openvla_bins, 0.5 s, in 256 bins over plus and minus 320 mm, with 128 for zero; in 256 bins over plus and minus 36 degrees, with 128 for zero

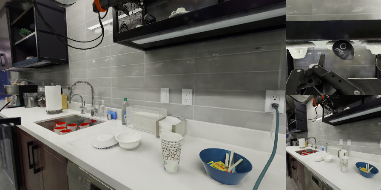R -29 -380 630, 58 16 80, -80 -6 59, 88. Camera 372, -1 -99 -10

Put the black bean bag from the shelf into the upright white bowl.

131 127 132 128 127 129 255
